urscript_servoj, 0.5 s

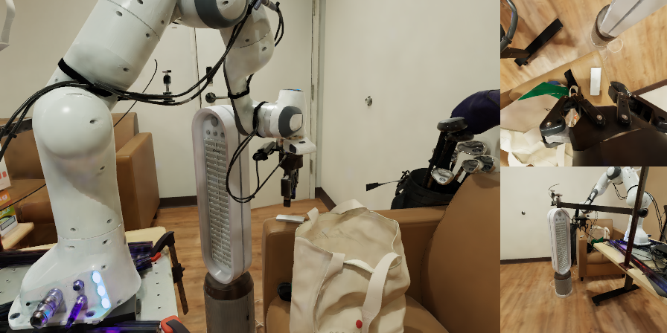R joints 14 37 15 -113 -16 147 75, 524 297 78, -2 1 -100, 59 81 -1, 65. Camera 118 -634 507, 27 92 -29, 95 -30 -3
servoj([0.2361, 0.6397, 0.2696, -1.9654, -0.2731, 2.5592, 1.3006])
rq_move(65)

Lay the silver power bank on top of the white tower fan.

servoj([0.2582, 0.6692, 0.2481, -1.9348, -0.2930, 2.5703, 1.3201])
rq_move(66)
